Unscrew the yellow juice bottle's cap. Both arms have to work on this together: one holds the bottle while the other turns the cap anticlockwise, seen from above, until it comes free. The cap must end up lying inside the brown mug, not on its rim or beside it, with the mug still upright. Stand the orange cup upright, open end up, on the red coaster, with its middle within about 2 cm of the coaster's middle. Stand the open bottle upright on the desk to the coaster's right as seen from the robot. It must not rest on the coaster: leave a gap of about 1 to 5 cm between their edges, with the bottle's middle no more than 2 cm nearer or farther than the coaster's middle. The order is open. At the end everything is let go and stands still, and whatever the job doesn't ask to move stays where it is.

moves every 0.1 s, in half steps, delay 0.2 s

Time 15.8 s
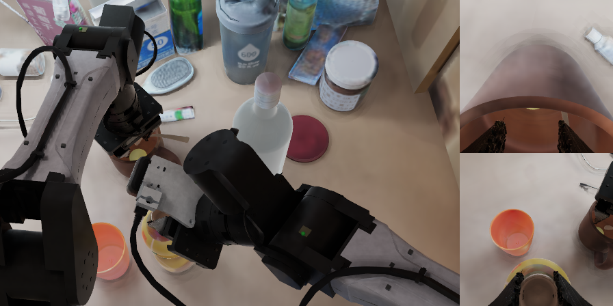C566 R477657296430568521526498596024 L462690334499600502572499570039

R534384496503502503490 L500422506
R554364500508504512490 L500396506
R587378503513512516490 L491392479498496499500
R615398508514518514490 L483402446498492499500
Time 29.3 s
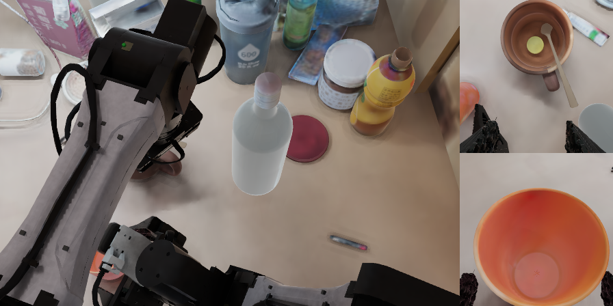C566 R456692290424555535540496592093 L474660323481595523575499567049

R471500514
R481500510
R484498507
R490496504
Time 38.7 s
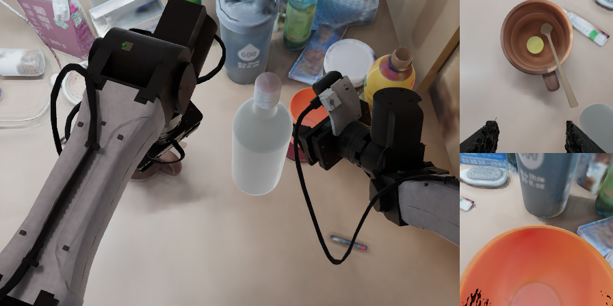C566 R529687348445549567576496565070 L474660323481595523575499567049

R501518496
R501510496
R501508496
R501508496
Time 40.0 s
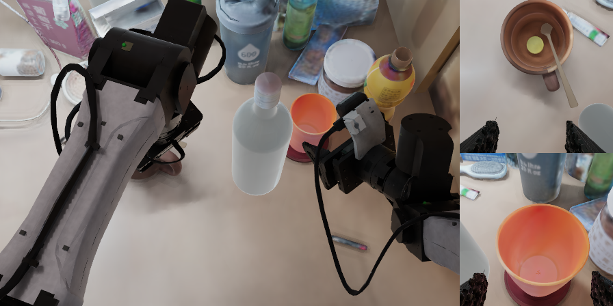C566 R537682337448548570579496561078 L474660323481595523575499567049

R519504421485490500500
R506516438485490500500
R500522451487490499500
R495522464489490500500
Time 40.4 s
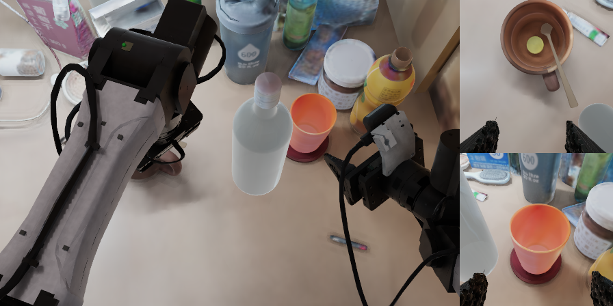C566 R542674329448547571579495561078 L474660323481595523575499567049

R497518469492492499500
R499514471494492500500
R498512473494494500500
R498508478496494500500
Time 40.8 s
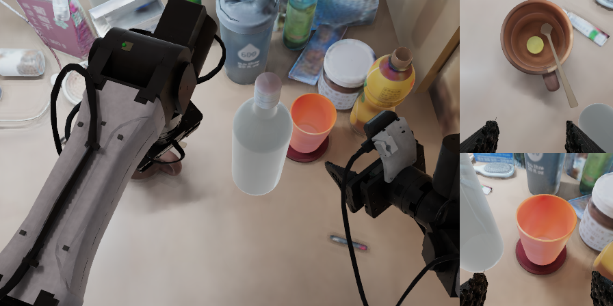C566 R542676326447549569578496563078 L474660323481595523575499567049

R497504486
R499502493
hold
hold
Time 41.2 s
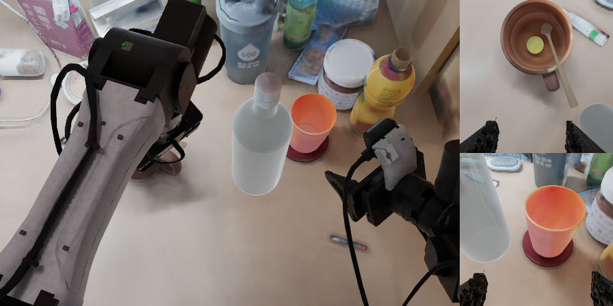C566 R542677324445551566576498565078 L474660323481595523575499567049

hold
hold
hold
hold
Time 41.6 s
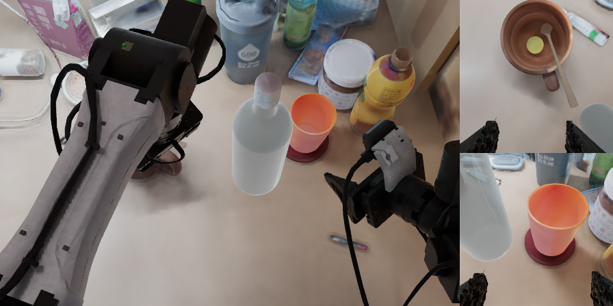C566 R542677323445551566576498565078 L474660323481595523575499567049

hold
hold
hold
hold
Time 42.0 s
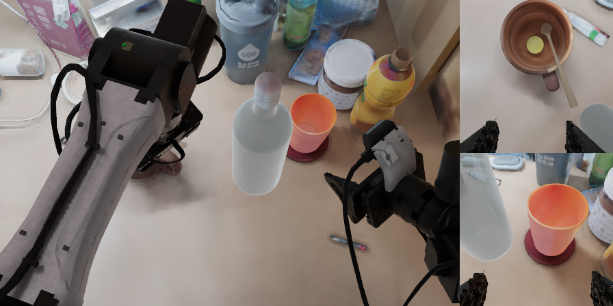C566 R542677323445551566576498565078 L474660323481595523575499567049

hold
hold
hold
hold
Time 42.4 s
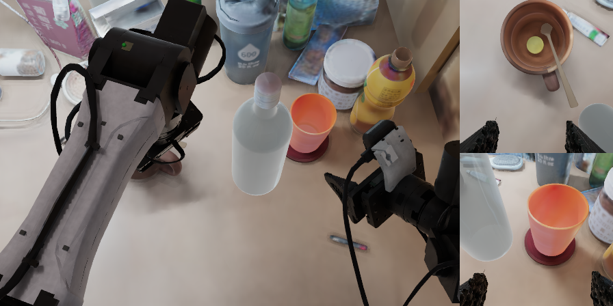C566 R542677323445551566576498565078 L474660323481595523575499567049

done
